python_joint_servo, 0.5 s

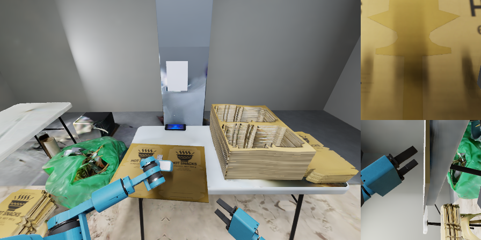R joints 95 -76 45 79 9 18 -86, 461 -167 9, 74 67 1, 1 1 -100, 72. L joints -123 -99 150 -76 9 78 -57, 668 112 42, 64 -5 -77, -8 -100 -1, 72. Torso joints 173. Base. Camera 54 -1 695, 87 1 -50, 0 -100 -1
right.servo_j([1.651, -1.332, 0.789, 1.384, 0.161, 0.307, -1.502])
right.gripper.move(0.072)
left.servo_j([-2.155, -1.727, 2.612, -1.320, 0.154, 1.359, -0.995])
left.gripper.move(0.072)
torso.move(0.173)
base.move(0.000, 0.000, 0.000)

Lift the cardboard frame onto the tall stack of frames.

right.servo_j([1.668, -1.367, 0.789, 1.379, 0.159, 0.271, -1.515])
right.gripper.move(0.045)
left.servo_j([-2.149, -1.721, 2.612, -1.333, 0.155, 1.363, -0.997])
